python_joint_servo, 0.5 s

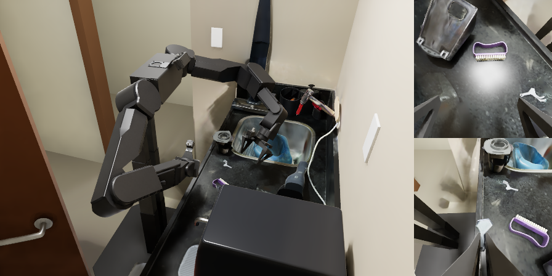R joints -33 69 83 -130 -37 18 14, 279 -117 139, 2 82 -58, 100 -3 -1, 6. L joints 74 -21 -93 71 36 -71 -6, 501 16 134, -40 -50 -77, -79 61 1, 99. Torso joints 0. Base. Camera 600 -1059 959, -22 80 -56, 96 26 0
right.servo_j([-0.579, 1.198, 1.443, -2.269, -0.638, 0.318, 0.249])
right.gripper.move(0.006)
left.servo_j([1.290, -0.374, -1.628, 1.242, 0.628, -1.245, -0.103])
left.gripper.move(0.099)
torso.move(0.000)
base.move(0.000, 0.000, 0.000)

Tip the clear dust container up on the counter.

right.gripper.move(0.002)
left.gripper.move(0.100)
base.move(0.005, -0.007, -0.048)
